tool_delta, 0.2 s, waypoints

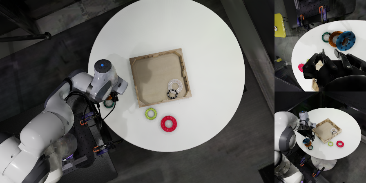R -122 1291 69, 4 96 -29, -29 28 91, 47. Camera 1387, 0 100 7, 100 0 0

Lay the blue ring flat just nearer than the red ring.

R520539489506501504501
